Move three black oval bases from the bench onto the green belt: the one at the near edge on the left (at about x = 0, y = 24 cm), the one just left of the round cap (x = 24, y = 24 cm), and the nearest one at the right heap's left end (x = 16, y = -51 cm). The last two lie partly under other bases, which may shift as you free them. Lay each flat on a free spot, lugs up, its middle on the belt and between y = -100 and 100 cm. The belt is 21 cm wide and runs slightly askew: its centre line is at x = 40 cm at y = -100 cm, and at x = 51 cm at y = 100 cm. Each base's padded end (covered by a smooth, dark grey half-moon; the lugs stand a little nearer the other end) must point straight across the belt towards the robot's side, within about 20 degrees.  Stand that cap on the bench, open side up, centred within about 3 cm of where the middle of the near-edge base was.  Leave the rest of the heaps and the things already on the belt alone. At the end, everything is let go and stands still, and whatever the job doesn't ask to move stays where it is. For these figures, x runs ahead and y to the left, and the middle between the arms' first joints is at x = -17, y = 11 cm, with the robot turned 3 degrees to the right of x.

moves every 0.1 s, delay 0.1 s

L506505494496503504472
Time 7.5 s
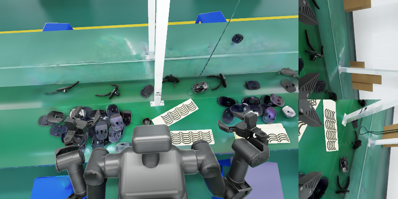C562 R604743348464559572590502544108e594755251 L406742367518525595598501481108e417760233

L513510488492507509473
L522517480486512515476e461468479
L528522475482514519488e451459480
L530525472480516522500
L531524471480517522500
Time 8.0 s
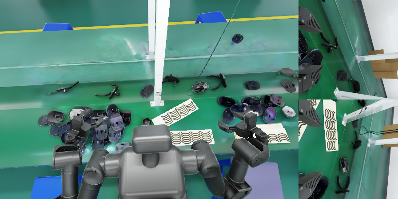C562 R604743348464559572590502544108e594755251 L415750358525549583591518462080e402747229

L530523471480517522500
L531523471481517521500
L525525470480516523500e430423564
L525524470480516523500
L524520474481518524500e463428624
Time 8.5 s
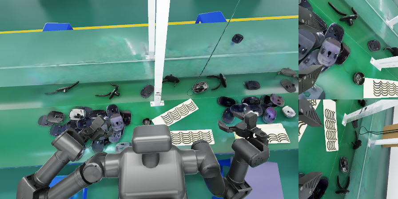C562 R604743348464559572590502544108e594755251 L431764342520582553567528431080e371715249

L527523471479520526500e487422643
L532527466476521527500e517428656
L534529462474522528500e549435659
L533530462474521529500e581443648
L530530465475520528500e606457625
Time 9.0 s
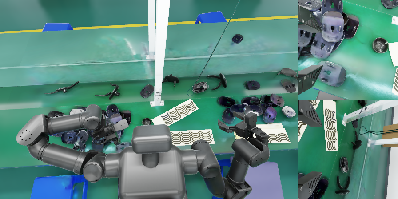C562 R604743348464559572590502544108e594755251 L444773328497597522532522408080e374688305

L524526471479516524500e605476591
L520521478484513519500e593493559
L513513487490508511500
L508507493495504506500
L503503497498502503500
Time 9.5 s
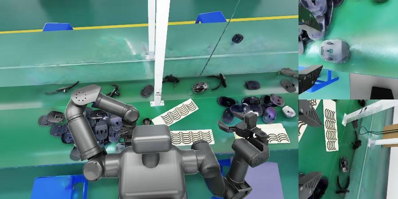C562 R604743348464559572590502544108e594755251 L454783316468595499506501400080e415678340

L501502499
hold
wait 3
L496513496
L493526492500501500500
L490532489
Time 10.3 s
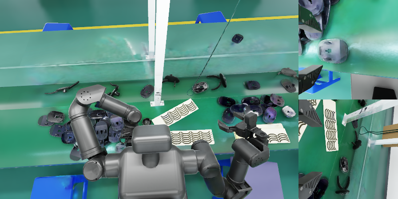C562 R604743348464559572590502544108e594755251 L454787315466594500504501400080e419681342

L489533492498501500500
L491526494
L493519495
L495513498
L496510499
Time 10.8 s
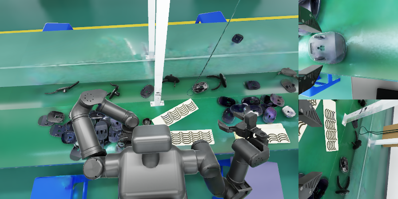C562 R604743348464559572590502544108e594755251 L450800313466594499502500400080e416692343

L498505500
hold
hold
hold
L500500500500500500464
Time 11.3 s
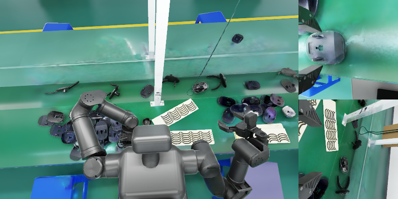C562 R604743348464559572590502544108e594755251 L449802313466594499503500400080e415694343

L500500500500500500464
L500500500500500500471
L500500500500500500480
L500500500500500500480
L500500500500500500480
L513498501
L526496501
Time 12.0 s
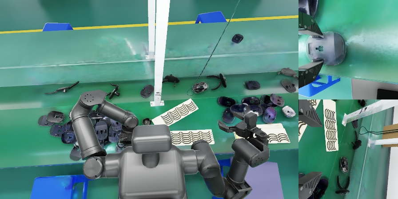C562 R604743348464559572590502544108e594755251 L450802313466594498503499400065e417694343

L540484510501505499490
L546473518501510500490
L539463532502517499490
L529458541502522499490
L516466553502524499490
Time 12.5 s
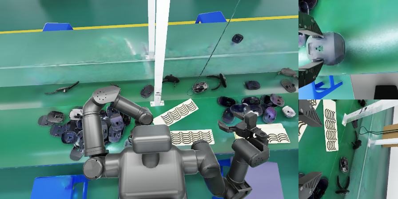C562 R604743348464559572590502544108e594755251 L468788323465594506480499402065e434686346

L507477560501526499490
L496478568501529500490e481440481
L493474580501534500490e474424470
L489471591500540502490e470422464
L481467598499547505490e467430463
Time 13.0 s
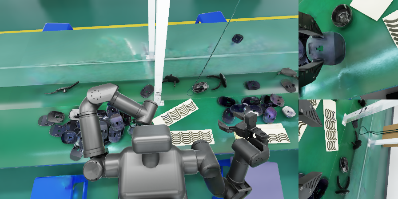C562 R604743348464559572590502544108e594755251 L473786342474595516459504409065e432676343

L470468600499551509490e464447467
L457472601500552512490e463465473
L447480601501549515490e466485483
L442489599502543515490e472503493
L445500592502534512490e481518503
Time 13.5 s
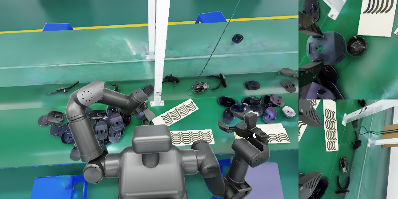C562 R604743348464559572590502544108e594755251 L474780378489595528417507444064e423664337

L456509584501526507490e492529511
L469514573500521503490
L481513566500518500490
L487522554500514500490
L487532546501510500490e524552517
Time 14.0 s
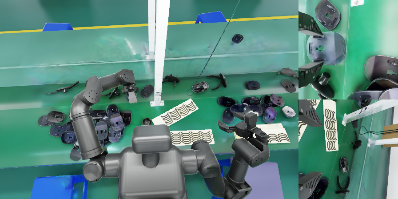C562 R604743348464559572590502544108e594755251 L460785416496594534401501487064e423678342

L491536526500506501490e516548512
L497534513
L503525505
L501519503
L500512502
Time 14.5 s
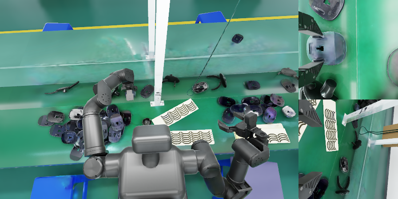C562 R604743348464559572590502544108e594755251 L457800427498594535400500494065e431696346

L501510501
L501505501e499510500
Le497507499
L503500499
L502500499
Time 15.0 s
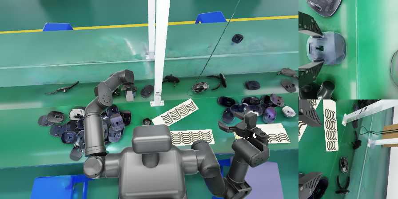C562 R604743348464559572590502544108e594755251 L456803428498594535400500494065e431700347

hold
hold
hold
L501500499500500500515
L501500499500500499515
L501499500500500499512
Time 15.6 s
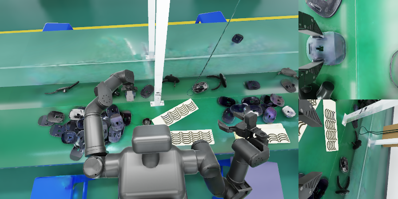C562 R604743348464559572590502544108e594755251 L457803427498594534400500494069e431700347

L500498502500500500505
L500498501
hold
hold
L500487499
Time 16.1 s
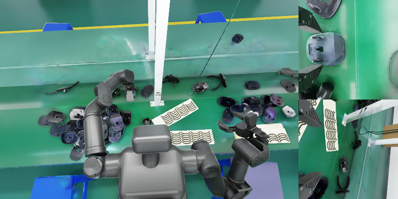C562 R604743348464559572590502544108e594755251 L457803427498594534400500495078e431699346

L501474497
L505456488499499499500
L509448478498498499500
L514462461494497498500
L519482444491495498500e469484488
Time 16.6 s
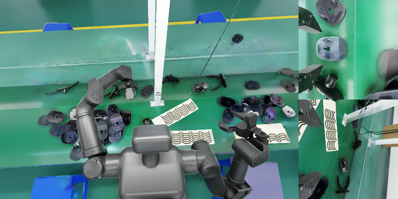C562 R604743348464559572590502544108e594755251 L458786420498595531400501491078e422688344

L519497435489495498500e471493489
L523501434488495496500
L520502436488494497500
L518502436489494498500
L524502439490495498500
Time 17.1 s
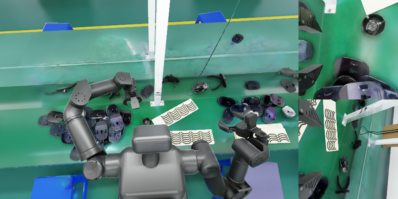C562 R604743348464559572590502544108e594755251 L466784387499599511403501478078e411683340

L531502441491496498500
L544501454495498499500
L555501466
L543513472
L525526474
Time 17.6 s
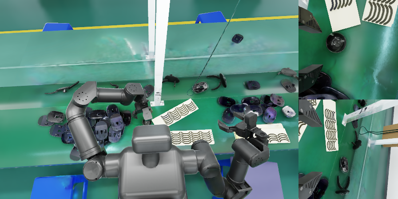C562 R604743348464559572590502544108e594755251 L486786364500600501404501471078e415682341

L509524481
L503516486
L501508495e498510501
L501504497e498508501
L501501498
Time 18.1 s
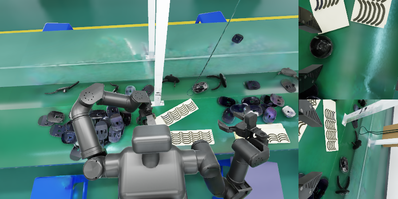C562 R604743348464559572590502544108e594755251 L490794357500600501404500472078e419686343

hold
hold
L502511503499500500515
L504521505499500500515
L503523503500500500512
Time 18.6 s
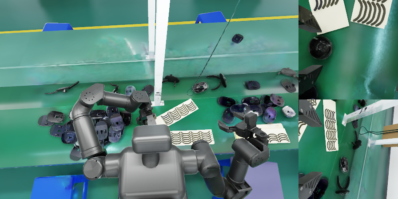C562 R604743348464559572590502544108e594755251 L490796358500600500404500472084e419688344

L501520500500500500505
L500515500e500516501
L499512500e498515501
L500506499
hold
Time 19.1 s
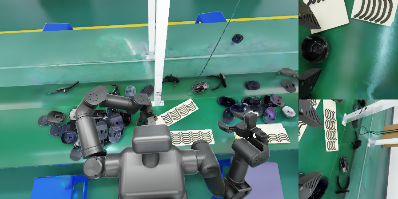C562 R604743348464559572590502544108e594755251 L491804358500600500404500472093e421695345

hold
hold
L500500501500500500460
L500500501500500500460
L500500500500500500462
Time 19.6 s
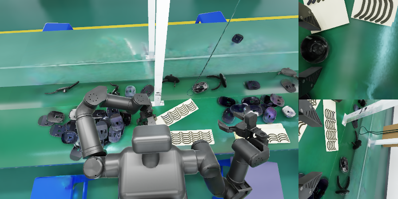C562 R604743348464559572590502544108e594755251 L491804358500600500404500472079e421695345

L501500499500500500480
L501500499500500500481
L500500499500500500481
L500500499500500500481
L501489497
L502477494
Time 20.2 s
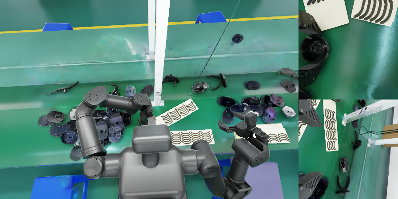C562 R604743348464559572590502544108e594755251 L491803357500600500404500472069e419693344

L497464482500502500490
L490459470500503500490
L479471458501505500490
L470485451501507500490
L464493446499507500490
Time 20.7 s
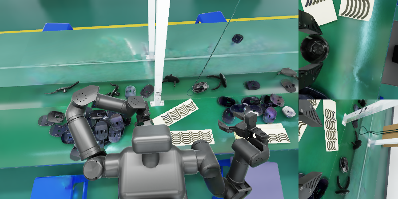C562 R604743348464559572590502544108e594755251 L484789344500600500403500477069e410685340

L464494447500507500490
L461500451500506500490
L457506453499505500490
L457515461499503501490
L459521466499503501490
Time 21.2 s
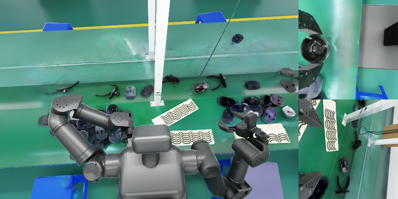C562 R604743348464559572590502544108e594755251 L464790321501600501401501487069e392682329

L470524478e479513482
L481525486e488516492
L490522493
L493518496
L496513499
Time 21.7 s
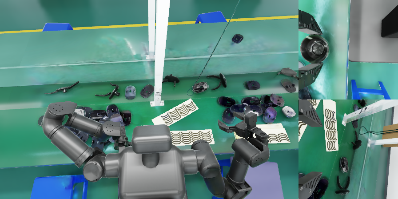C562 R604743348464559572590502544108e594755251 L453801314500600501401500489069e385687323

L496510499
L498505500
L499502500
hold
hold
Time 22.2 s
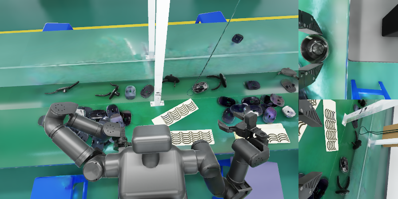C562 R604743348464559572590502544108e594755251 L452804313500600500401500489069e385689324

hold
L500500500500500500517
L500500500500500500517
L500500500500500500514
L500500500500500500507
hold
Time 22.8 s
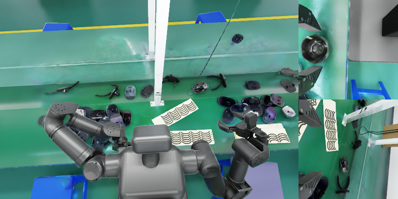C562 R604743348464559572590502544108e594755251 L452804313500600500401500489084e385688323

hold
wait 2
L500487500
L501473500
L508457512499501499500
L513448523498501499500
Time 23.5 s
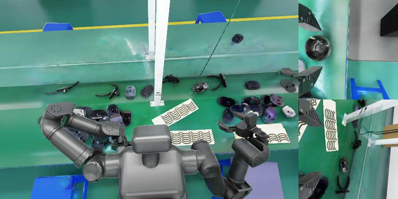C562 R604743348464559572590502544108e594755251 L452797313499600498401499489085e384685322

L519458548498502498500
L524471561495503498500
L521479568493502499500
L518483568493501499500
L508490569491501499500
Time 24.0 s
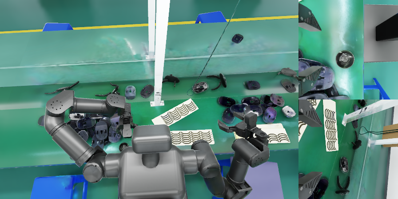C562 R604743348464559572590502544108e594755251 L462780335500599485400499493085e394677327

L500495569490502498500
L494501561491501499500
L492504551493500499500
L494505533495500499500
L496504520497500500500
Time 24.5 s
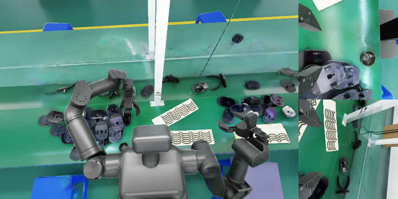C562 R604743348464559572590502544108e594755251 L462778364501595469400500498085e410687340

L499502508
L500501503
hold
hold
hold
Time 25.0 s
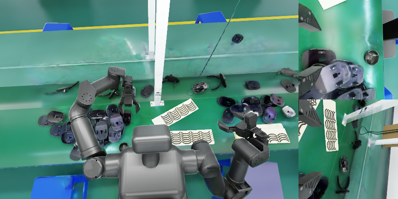C562 R604743348464559572590502544108e594755251 L462779367501595468400500497085e414691342

L498508499500501500460
L495517498500501500460
L494524496499501500460
L493526496499501499464
L495530498500501500477
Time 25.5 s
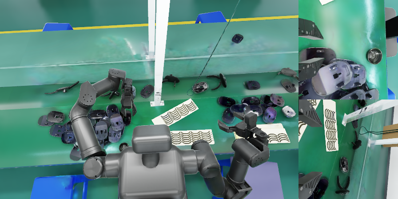C562 R604743348464559572590502544108e594755251 L460786367500595467400500499043e415695343

L497532498500501500487
L499526498500500500495
L499520499
L501514501
L501511500
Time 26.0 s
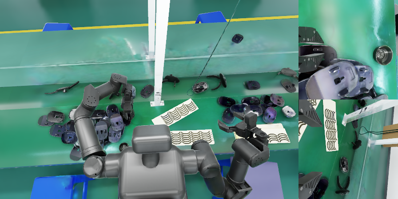C562 R604743348464559572590502544108e594755251 L458799366500595468400500500025e416702343

L500505500
hold
hold
hold
L500500500500500500475
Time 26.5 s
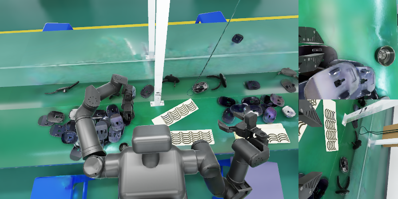C562 R604743348464559572590502544108e594755251 L458801366500595468400500500024e417704344

L500500500500500500475
L500500500500500500484
L500500500500500500494
L500500500500500500494
L500500500500500500494
